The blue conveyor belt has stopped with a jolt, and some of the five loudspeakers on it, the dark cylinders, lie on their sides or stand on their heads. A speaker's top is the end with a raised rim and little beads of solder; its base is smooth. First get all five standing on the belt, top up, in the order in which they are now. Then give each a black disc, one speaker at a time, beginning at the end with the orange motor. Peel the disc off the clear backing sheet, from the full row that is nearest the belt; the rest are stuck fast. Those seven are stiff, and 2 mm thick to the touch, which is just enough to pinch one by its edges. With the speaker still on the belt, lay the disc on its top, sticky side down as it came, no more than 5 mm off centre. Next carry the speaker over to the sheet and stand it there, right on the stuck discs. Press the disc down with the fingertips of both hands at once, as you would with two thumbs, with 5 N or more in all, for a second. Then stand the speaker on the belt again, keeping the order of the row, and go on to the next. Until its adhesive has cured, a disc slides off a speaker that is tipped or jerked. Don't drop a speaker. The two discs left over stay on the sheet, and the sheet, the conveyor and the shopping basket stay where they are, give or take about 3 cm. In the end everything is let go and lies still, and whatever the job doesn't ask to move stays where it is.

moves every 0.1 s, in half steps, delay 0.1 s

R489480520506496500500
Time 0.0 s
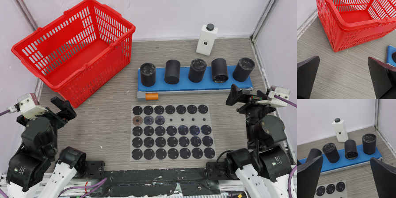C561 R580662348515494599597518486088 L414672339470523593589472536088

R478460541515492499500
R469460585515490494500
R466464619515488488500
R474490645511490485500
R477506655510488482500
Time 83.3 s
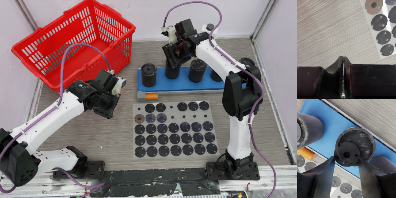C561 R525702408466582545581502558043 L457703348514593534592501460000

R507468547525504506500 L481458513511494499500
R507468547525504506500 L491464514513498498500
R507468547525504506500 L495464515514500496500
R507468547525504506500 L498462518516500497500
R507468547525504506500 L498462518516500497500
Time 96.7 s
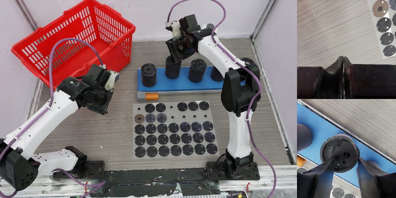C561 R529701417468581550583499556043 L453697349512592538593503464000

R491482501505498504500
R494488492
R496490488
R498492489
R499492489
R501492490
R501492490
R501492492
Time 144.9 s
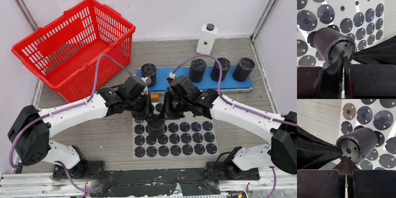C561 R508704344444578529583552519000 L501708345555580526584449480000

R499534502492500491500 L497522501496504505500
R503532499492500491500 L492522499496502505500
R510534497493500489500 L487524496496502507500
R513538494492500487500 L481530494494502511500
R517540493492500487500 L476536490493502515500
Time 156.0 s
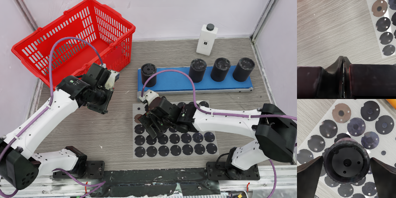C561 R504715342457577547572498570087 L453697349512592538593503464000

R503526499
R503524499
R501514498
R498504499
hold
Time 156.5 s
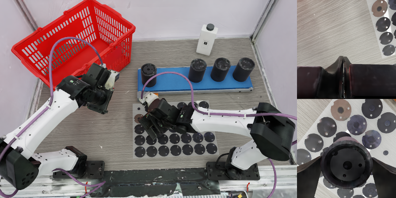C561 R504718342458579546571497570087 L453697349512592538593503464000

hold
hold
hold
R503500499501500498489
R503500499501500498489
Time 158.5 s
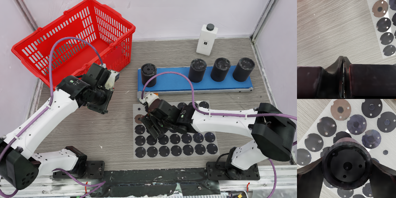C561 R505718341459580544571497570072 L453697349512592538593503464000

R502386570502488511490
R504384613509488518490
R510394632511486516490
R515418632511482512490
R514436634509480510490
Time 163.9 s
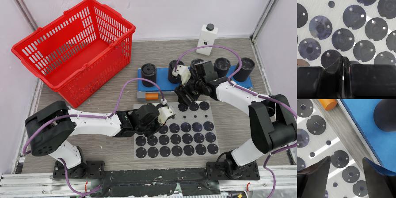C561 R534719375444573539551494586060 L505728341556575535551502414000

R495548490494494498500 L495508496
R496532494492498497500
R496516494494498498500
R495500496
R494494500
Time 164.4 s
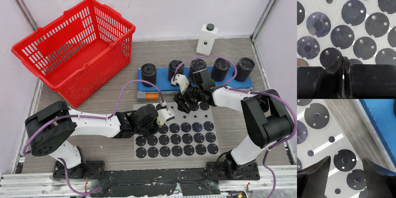C561 R534728372444575536549495587060 L505729340557575534549502413000

R496494501
R496494501
R496494499
R497494501
R497494501
R499494502
R499494502
R499494502
R499494502
R499494502
R499494502
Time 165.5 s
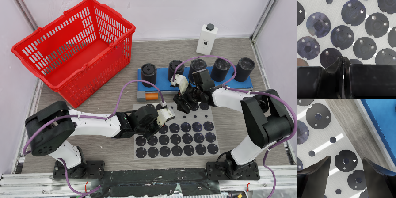C561 R533728372444575535548495587060 L505729340557575534549502413000

R499494504
R498492506
R498494506
R499494504
hold
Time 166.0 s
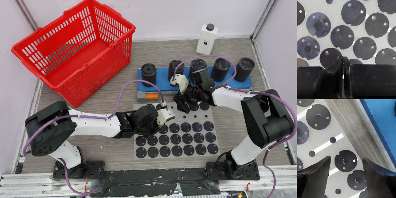C561 R533727372444575535548495587060 L505729340557575534549502413000

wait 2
R505496497498500499500
R508496494494500498500
R511500498
R512506502500500500500
R510508501
R510510501
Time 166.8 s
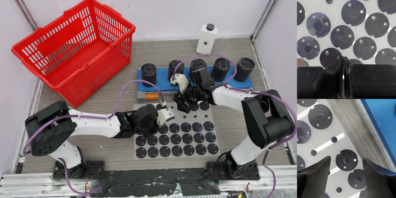C561 R533727372444575534548497588060 L505729340557575534549502413000

R509510499
R509510499
R509510499
R509510499
R507510498
R506510496
R504508495
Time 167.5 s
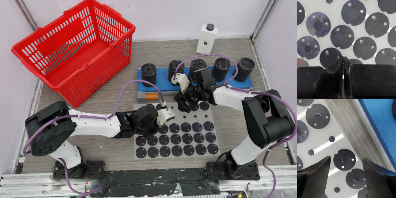C561 R534727373443575535548496588060 L505729340557575534549502413000

R501506496
hold
hold
hold
hold
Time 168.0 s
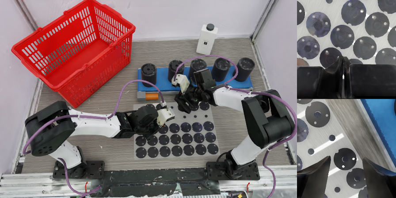C561 R535728372444575535548496588060 L504729340557575534549502413000

R502502501
R504504501
R504502501
R504502501
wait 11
R501502498
hold
hold
hold
hold
hold
R501510496496500499500 L496512499499500504500
R502518494492500497500 L493524496496500507500
R503522492491500497500 L491532495495500509500
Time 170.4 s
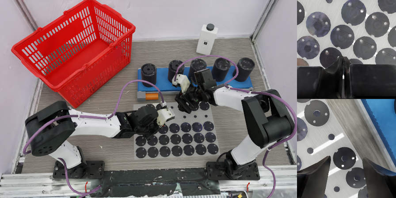C561 R535728372444575534548496588060 L504730340556576533549502413000

R503522492492500497500 L489532494494500511500
R501514496495500496500 L489524494495500509500
R503510497 L487518494496500507500
R503506499 L487516494496500505500
R503506499 L487516494496500505500
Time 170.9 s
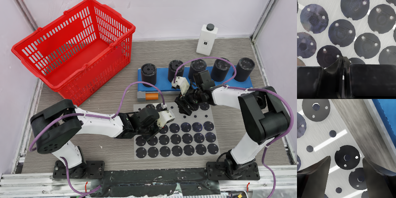C561 R536732371445578530548500588060 L503733340553578532549503413000

R503506499 L487516494496500505500
R501506498 L487516494496500505500
R501506498 L487516494496500505500
R501506498 L487516494496500505500
R501506498 L489514494496500505500
R503504499 L489514494496500505500
R503504499 L489514494496500507500
R503504499 L489514494496500505500
R503504499 L489514494496500505500
R503504499 L487514494496500507500
R503504497 L487514494496500507500
R503504497 L487514494496500507500
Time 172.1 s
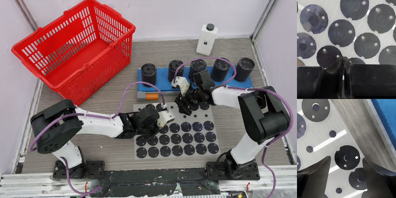C561 R536732371445578531548499588060 L504733340554578532549503413000

R503504497 L487514494496500507500
R503504497496502499480 L487514494496500507500
R503504497496502499480 L487514494496500507500
R502504494496502499485 L487514494496500507500
R503504492496500499494 L485514493496500507500
R503504492496500499494 L485514493496500507500
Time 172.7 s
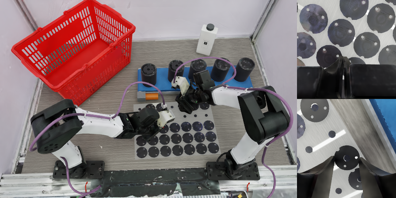C561 R536732371445578531548498588045 L504733340554578532549502413000

R503504492496502499494 L485514493496500507500
R498486499501500503504 L485514493496500507500
R494470504509498505500 L485514493496500507500
R498444506511500506500 L485514493496500507500
R498418506515502507500 L485514493496500507500
R509376522515516507500 L485514493497500508500
R514338545515530507500 L484514497497498508500
R529314582515556507500 L493498502501498503500
R544306606515578507500 L504484508504498495500
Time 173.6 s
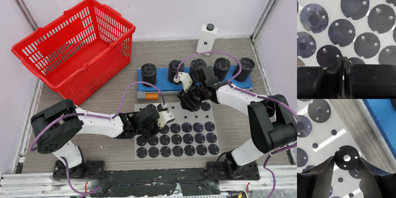C561 R538720372449578535554497584045 L504733340554578531548502412000

R560318609510594508500 L506464508507498492500
R570328604506600508500 L506444508509498486500
R577358623508602509500 L493420508506494489500
R579394641506600508500 L484396511503488492500
R563452631509578510500 L450380523499470497500
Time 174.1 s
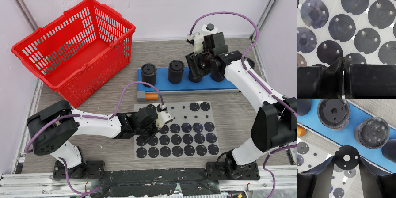C561 R547691394473575560589496545045 L501732338553579531548502413000

R546488615513558511500 L419376534493454502500
R526512561512534508500 L387380540489440507500
R511508535513518506500 L364390539485434512500
R502486526519508506500 L354396533484434516500
R501476523520504505500 L349398529483436520500
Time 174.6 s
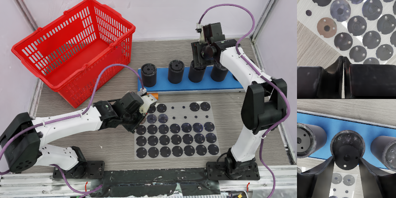C561 R554698405490580560598498519045 L482716343537586536572499430000

R499464527521504505500 L356398525486442516500
R497454533523504506500 L366398522489448515500
R498454531523504506500 L399410519497462509500
R498454531521502505500 L430420519503474503500
R499456527520502505500 L466438514509488499500
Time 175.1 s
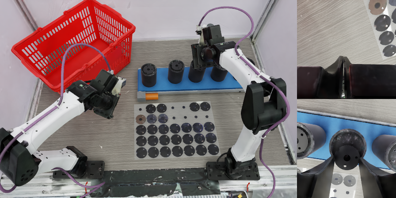C561 R554699405490579560598498518045 L456704348513593533592501461000

R501460522518502504500 L485450514513496498500
R501466515514502503500 L499454515516502497500
R501470511510500501500 L504454518518504496500
R499482504 L506454521519504494500
R499494502 L507454523520504492500
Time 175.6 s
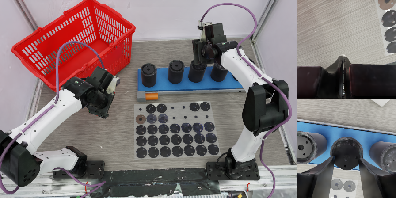C561 R554695408490574566599499517045 L452702347509595530594502465000

R500500500 L507458522519502494500
L503472516514502496500
L501490509507500498500
L501500504
L503504503
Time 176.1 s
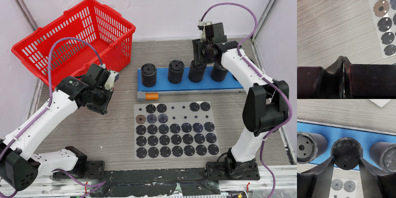C561 R554694408490574567599499517045 L453696349512592538593502464000

L503504503
L503504503
L501504503
R501506498 L500504500
R501506498 L500504500
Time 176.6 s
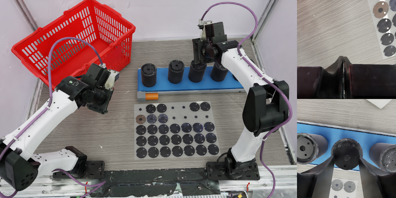C561 R554694408490574567599499517045 L453696350513591539593502464000

R499506497 L499504497
R499506497 L499504497
R498506499 L499504497
R498506499 L499504497
R497512501496500499500 L499504497
R496522505492500497500 L499504497
R498528506491500497500 L499504497
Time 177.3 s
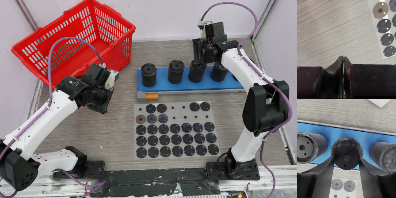C561 R554694408490574566599499517045 L453696350513591539593502464000

R496532505490500499500 L499504497
R497534501491500497500 L499504497
R498530499492500497500 L499504497
R497524501494500498500 L499504497
R497522501 L499504497
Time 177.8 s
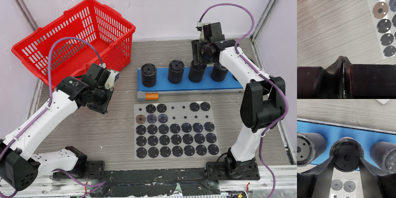C561 R554698409491577563599498517045 L453696350513591539593502464000

R497518501 L499504497
R498516499
R498514499
R498514499
R498514499
R498514499
R500514500
R500512500
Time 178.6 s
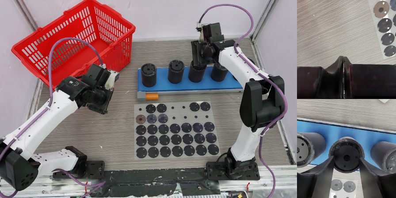C561 R554699409491578562599498517045 L453697349513591538593502464000

R500510500
R500506500
hold
hold
R501504498
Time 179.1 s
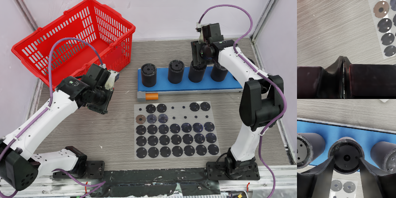C561 R554700409491578562599498516045 L453697349513591538593502464000

R501504498
R501504498
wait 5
R496500499
R492500497
R494500498
R494500498
R494500498
R494500498
R494500498
R494500498
R494500498
R494500498
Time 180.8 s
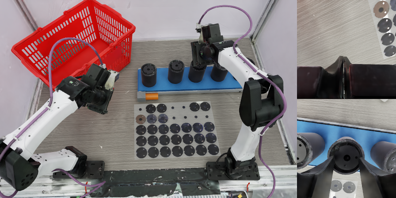C561 R554700409492578562599498516045 L453697349513591538593502464000

hold
hold
hold
hold
R501500498497502501514
R503500499497502501507
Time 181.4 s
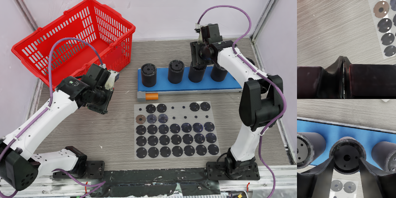C561 R553700409491578562599498517046 L453697349513591538593502464000

R501500498498500499505
hold
hold
hold
hold
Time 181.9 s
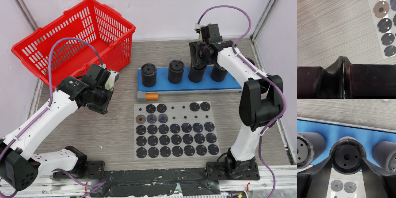C561 R553701409491578562599498516053 L453697349513591538593502464000

hold
R501496503
R501494504
R501494504
R501492504
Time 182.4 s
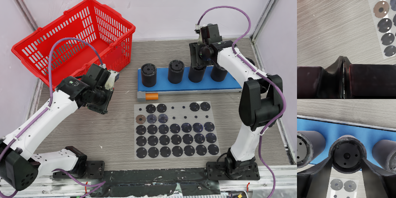C561 R553701408492579560599498516053 L453697349513591538593502464000

R501492504
R500492506
R499494504
R499496502
R500498500
hold
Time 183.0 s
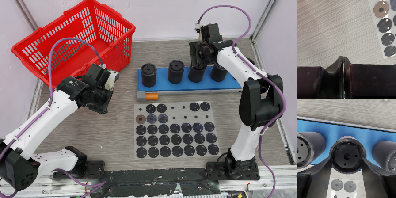C561 R553700409492579561599498516053 L453697349513591538593502464000

R500500500500500500535
R500500500500500500535
R500500500500500500525
hold
hold
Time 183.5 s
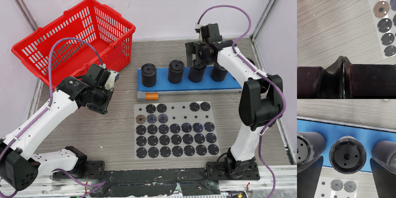C561 R553700409492579561599498516087 L453697349513591538593502464000

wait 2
R499506508504500501500
R499514516508500503500
R499526515508500503500
R499538510
R502552501
R502556494496500499500
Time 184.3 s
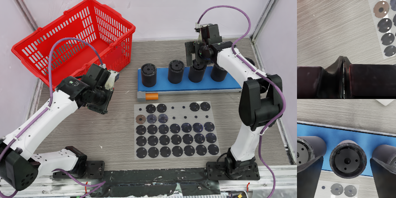C561 R553701410491576564599498516087 L453697349513591538593502464000

R503552497
R504550495
R503546492496500499500
R504544489
R504534493
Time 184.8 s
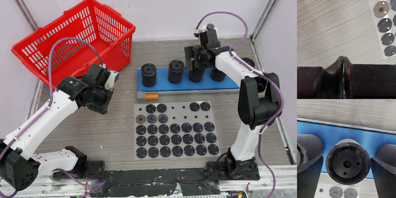C561 R553708410491578563599498516087 L453697349513591538593502464000

R504530493
R504524493498500499489
R504522495498500499489
R504524493496500499492
R504524493
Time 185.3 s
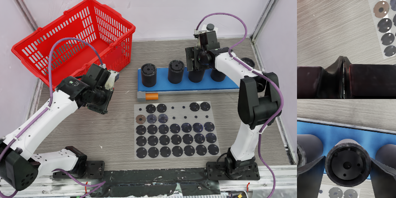C561 R553709410491577563599498516077 L453697349513591538593502464000

R503522492
R502514494
R501506498500500500485
R499498502502500501485
R499496502501500503489
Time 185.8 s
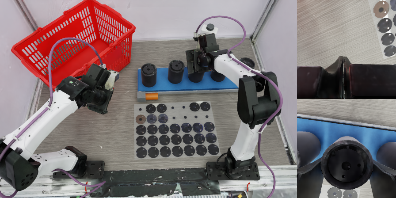C561 R554712408492579561599497516072 L453697349513591538593502464000

R497498501501500503490
R497496501501500503490
R496496501501498503490
R498486499
R499474496
R498454493
R499434489
R492420461504490501490
R484406435506484500490
R465406404510476501490
R448420379513470500490
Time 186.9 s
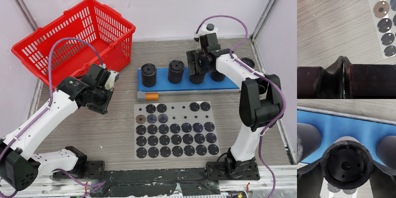C561 R554708403491580559598497519072 L453697349513591538593502464000

R425450367508466501490
R415474370504466499490
R409484383504470501490
R408486393506476502490
R404484398507478504490
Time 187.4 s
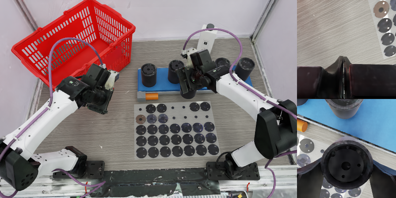C561 R538704379478579557591496541072 L453697349513591538593502464000

R402482403509482505490
R398480408509482510490
R395478412510482514490
R392478413513482519490
R389474416515480524490
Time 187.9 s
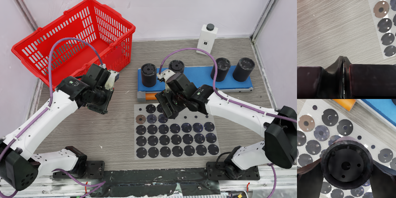C561 R518707356466579550579496561072 L453697349513591538593502464000

R405484430514484526490
R421494448513488525490
R458512475509498516490
R484526492506504508490
R502526501502508501490
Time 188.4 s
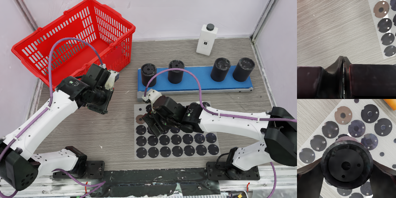C561 R505713341454576546569499572072 L453697349513591538593502464000

R511526499497508495490
R511514498497506495490
R513508494499506496490
R510502495
R507498498
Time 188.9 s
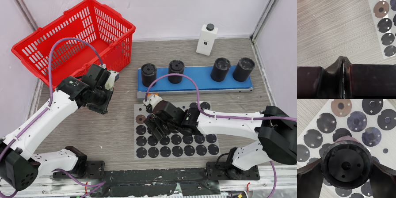C561 R507718340457579544570498572072 L453697349513591538593502464000

R507498498
R507498498
R507498498
R507498498
R507500498
R507500498
R507500498
